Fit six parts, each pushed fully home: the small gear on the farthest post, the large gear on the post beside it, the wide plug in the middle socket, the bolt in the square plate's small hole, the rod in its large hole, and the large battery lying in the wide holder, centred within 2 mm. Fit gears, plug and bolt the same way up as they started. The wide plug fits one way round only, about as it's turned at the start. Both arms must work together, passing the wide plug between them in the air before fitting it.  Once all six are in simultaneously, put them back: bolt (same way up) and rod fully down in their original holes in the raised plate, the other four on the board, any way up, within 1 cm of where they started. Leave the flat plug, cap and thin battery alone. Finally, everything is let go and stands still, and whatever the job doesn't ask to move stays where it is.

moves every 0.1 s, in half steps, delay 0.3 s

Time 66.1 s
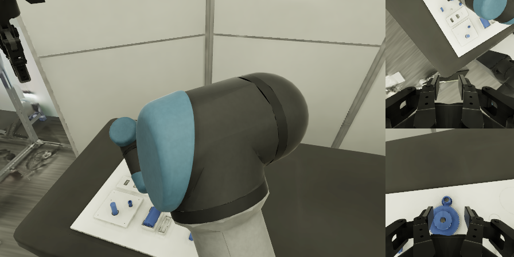C536 R476657421521577561592505462048 L412559378500600499563500422030

R509488494517488489482
R505494495507496495485
R501498496
hold
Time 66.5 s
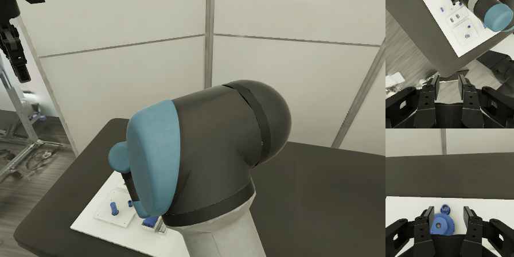C536 R477654421521564574596501472038 L412559378500600499563500422030

hold
hold
R514502496
R550506486
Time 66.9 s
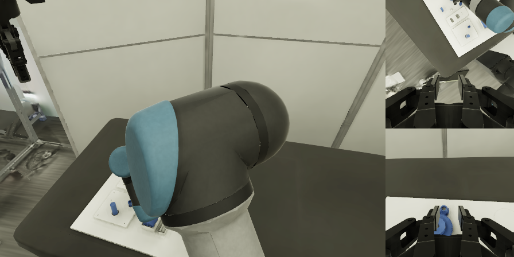C536 R478654420521562576596500473030 L412559378500600499563500422030

R599512470
R639510454498500502500
R656506435
R656498423
R639492417
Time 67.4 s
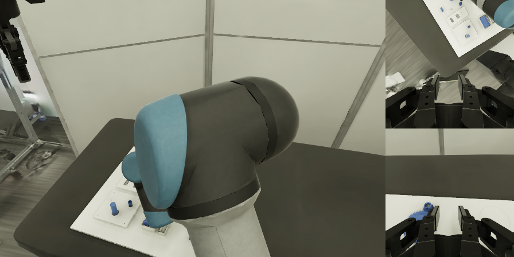C536 R492657415521562575596499474030 L412559378500600499563500422030

R610488428504500499500
R569488449
R529490479
R508490497
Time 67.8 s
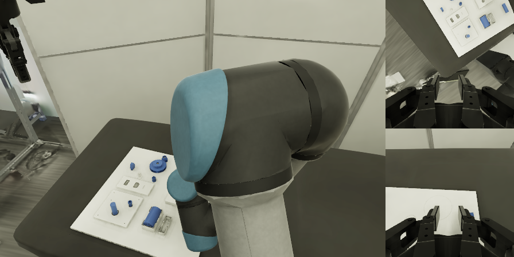C536 R518658401521563575596500474030 L412559378500600499563500422030

R500492502
R500492502
R500494502
R500494502
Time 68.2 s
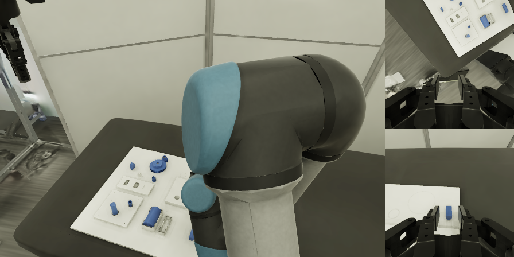C536 R522657398521562576596500474030 L412559378500600499563500422030

R500496502
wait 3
R500506498
R499514496500498500500
R499522496
R499526494
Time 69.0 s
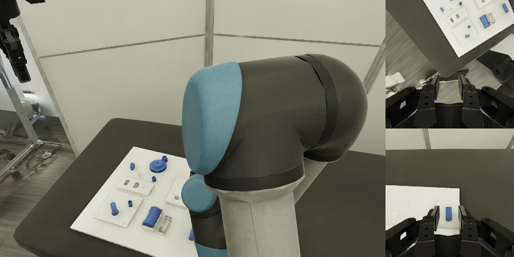C536 R522656398521562576596500474030 L412559378500600499563500422030

R500528498
R500528500
R500526502
R500524502
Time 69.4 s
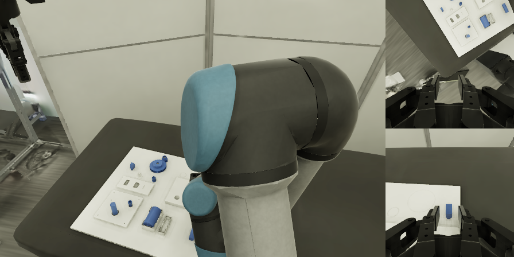C536 R522660397520561576597500474030 L412559378500600499563500422030

R501524504
R502518502
R502514502
R502510500
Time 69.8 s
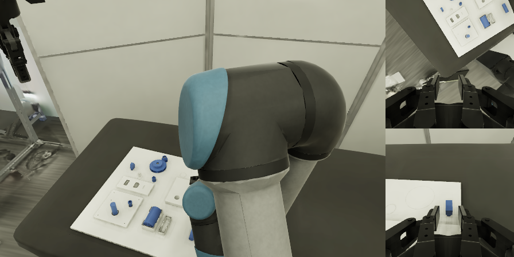C536 R522663398520561576597500474030 L412559378500600499563500422030

R500510500
R500508500
R500508500
R500508498
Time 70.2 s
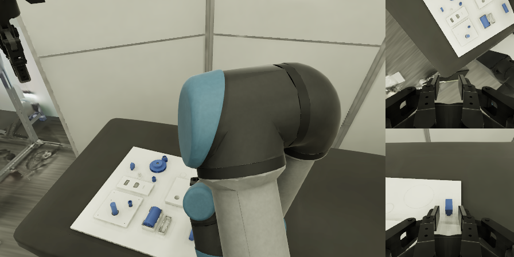C536 R522664398520561576597500474030 L412559378500600499563500422030

R500506498500498500470
R500502500500498500470
R500502500500498500473
R500502498498500500488
